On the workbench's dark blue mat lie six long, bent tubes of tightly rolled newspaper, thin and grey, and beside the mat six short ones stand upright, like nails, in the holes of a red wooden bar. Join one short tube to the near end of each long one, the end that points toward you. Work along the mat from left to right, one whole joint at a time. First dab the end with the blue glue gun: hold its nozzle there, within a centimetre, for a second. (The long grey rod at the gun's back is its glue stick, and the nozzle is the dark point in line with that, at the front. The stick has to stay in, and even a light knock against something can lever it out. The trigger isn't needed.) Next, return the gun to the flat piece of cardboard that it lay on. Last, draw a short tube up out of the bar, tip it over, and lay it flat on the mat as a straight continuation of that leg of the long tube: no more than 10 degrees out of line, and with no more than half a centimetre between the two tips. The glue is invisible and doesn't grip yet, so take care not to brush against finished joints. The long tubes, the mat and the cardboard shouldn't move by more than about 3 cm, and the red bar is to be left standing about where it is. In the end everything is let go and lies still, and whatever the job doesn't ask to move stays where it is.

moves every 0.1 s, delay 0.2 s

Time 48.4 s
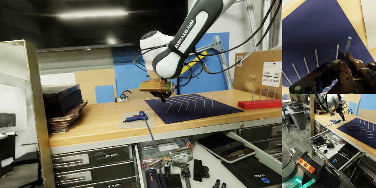C513 R528554425519588543408501540004e576446310

R498531503
R498526505501500502497
R498520506
R497515506
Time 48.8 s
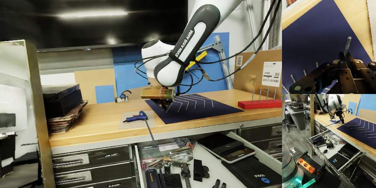C513 R528563424519590539408502539004e575449313

R497512506503501502497
R497510506503501502497
R498508506503501501497
R499507507503500501497
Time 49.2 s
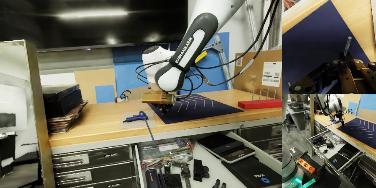C513 R528568424519590538408502539004e575451316

R499506508504500501497
R500505509504500501497
R500504509504501501497
R499503508504501501497
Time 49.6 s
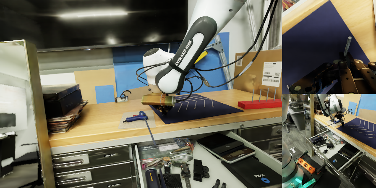C513 R529571425519591538408502539004e574452317

R498501507504501502497
R498501505503500502497
R498500504503500501497
R499500504503500501497
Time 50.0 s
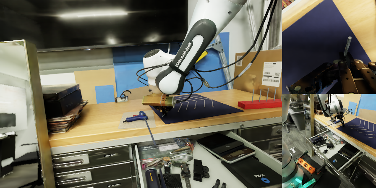C513 R529571426519590538408502539004e574453318

R499500504503500501497
R499501503503501501497
R500501502
hold
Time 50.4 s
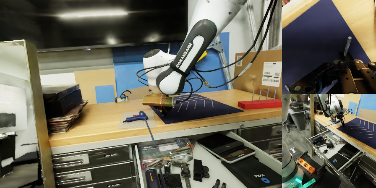C513 R529571427518590540408501539004e574453318

hold
hold
hold
R500499499500500500514
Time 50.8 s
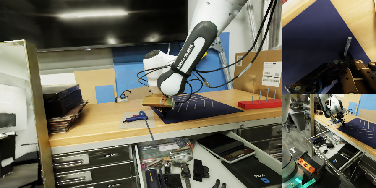C513 R528572427518589541408500540004e574453318

hold
hold
R500500499500500500492
R500500499500500500488
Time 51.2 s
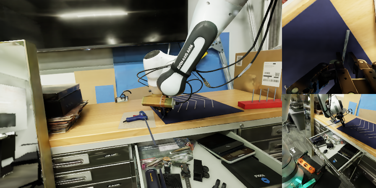C513 R528572427518589541408500540016e574453318

R500500499500500500491
hold
hold
hold
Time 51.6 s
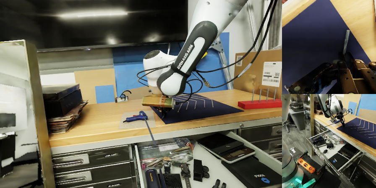C513 R528572427518589541408500540006e574453318

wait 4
R500499499500500500514
R500498499
R500491499
R501484499500500500492
R501470499500500500531
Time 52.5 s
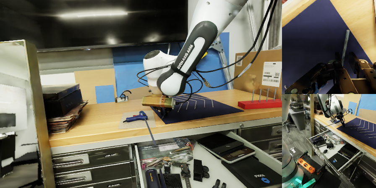C513 R528571427518589541408500540019e574453318

R501459498499500500533
R502455496498500500537
R504455494497499499528
R504469492496499498519
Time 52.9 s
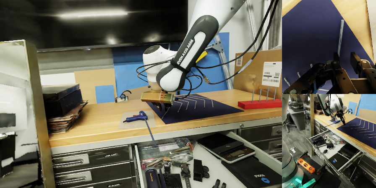C513 R528564429517588543408498540027e575451316

R505483491496499498510
R504494491496499499500
R504500491495499499500
R504501491495500499500
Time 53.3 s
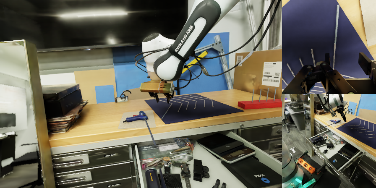C513 R528555429517588544408498540051e576448312

R503500492496500499500
R503498494497499499500
R502497496
R502498497
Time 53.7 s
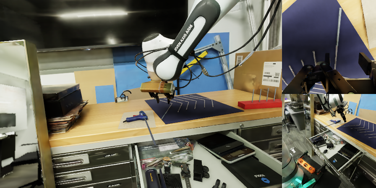C513 R528556428518589542408499540051e576447312

R501499498
hold
hold
hold
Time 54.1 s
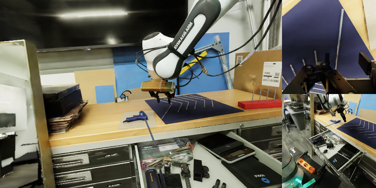C513 R529555427518589541408500539051e577447312

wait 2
Re500501501
R499500501499499500500e499501501
R499500502499497499500e499501502
R497500502498495498500e498502502
R496500503497493496500e497503503
R495500504496491495500e495504504
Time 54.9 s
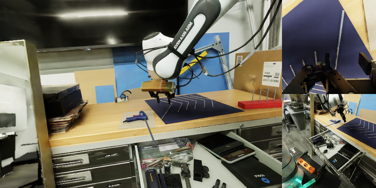C513 R528555427518590541407501538051e577447312

R492500505495489495500e494506505
R490500506494486494500e492507507
R488502508494484494500e491509508
R487503509493483493500e489511510
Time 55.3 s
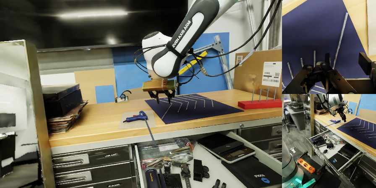C513 R528555426518591538404507528051e576447312

R486505510493481492500e488513512
R484507511492480492500e486514513
R483508511492478492500e485515514
R482508511491477492500e485516514
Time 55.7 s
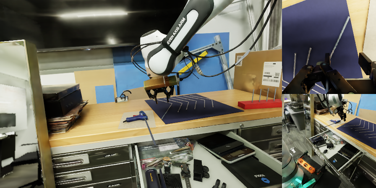C513 R526554425517592534402515510051e575448312

R481508510491475492500e484517514
R480507510490474493500e484517514
R479507510490473493500e483518513
R478507509490472493500e482518513
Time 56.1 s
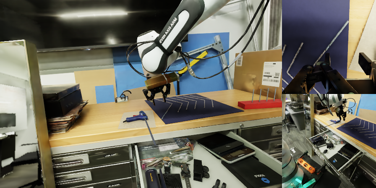C513 R521555425516594529404521484051e573450313

R476508508491471494500e482519513
R475508507491470494500e482519513
R475508507491470495500e481519512
R474508506491469495500e481520512
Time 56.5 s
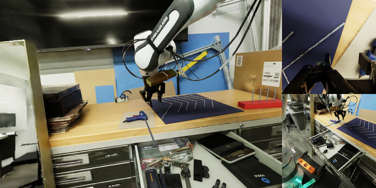C513 R516556424514596523414523454051e569452315

R474507506491469496500e480520512
R473507505491469496500e480521511
R473507504492469497500e480521511
R472507504493469498500e480521510
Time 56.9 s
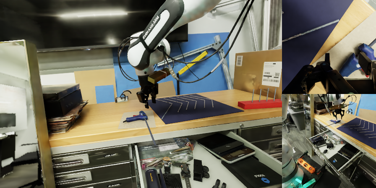C513 R509557421511598516434519427051e566454316

R472507504493469498500e481520509
R473507503494470498500e481521509
R473507503494471499500e481520509
R474507503495472500500e482520508
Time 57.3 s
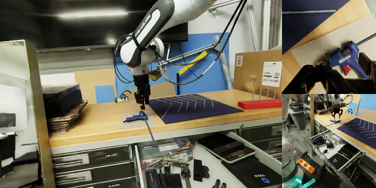C513 R502557419507599510462512408051e563457317

R475506503495473500500e482520507
R476506503496475500500e483519507
R477506503497477500500e483519506
R478506503498478501500e484518506
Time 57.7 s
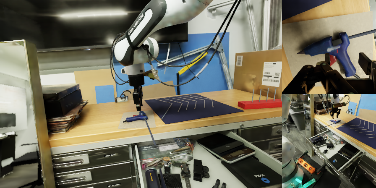C513 R495557416504600505490505401051e559460318

R479506504498480501500e485517505
R482506504498483501500e486517505
R484506505499485500500e487516505
R486506506500488500500e488515505
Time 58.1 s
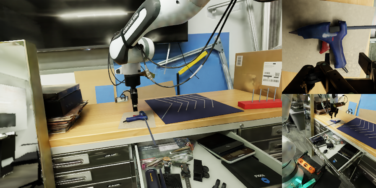C513 R489557413501600501513501401051e557461318

R489506507500491500500e489514505
R492506508500494499500e490513505
R494506509501497499500e491512505
R495506510
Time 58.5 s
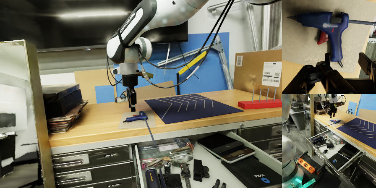C513 R486557412499600499526499403051e556463318

R496506509
R496506509
R496506509
R496505508
